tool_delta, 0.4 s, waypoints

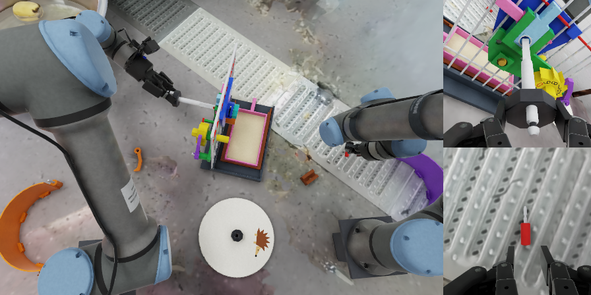R 515 901 315, 8 97 25, 96 0 -30, 28. L -129 768 453, 77 38 -52, -17 -66 -73, 51. Camera 973, 3 94 34, 100 -3 0

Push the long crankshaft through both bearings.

R500500500500500500501 L524500541500500500459
